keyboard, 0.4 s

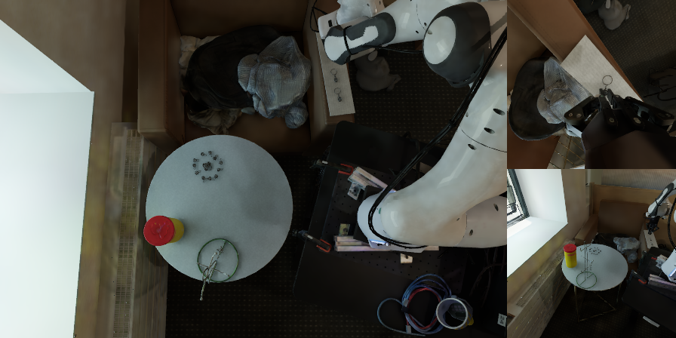R 283 1044 573, 0 100 0, 79 1 -62, 15. Camera 1011, 0 99 15, 100 0 0

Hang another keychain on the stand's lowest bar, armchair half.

> a28 r21 s44 e13 x15
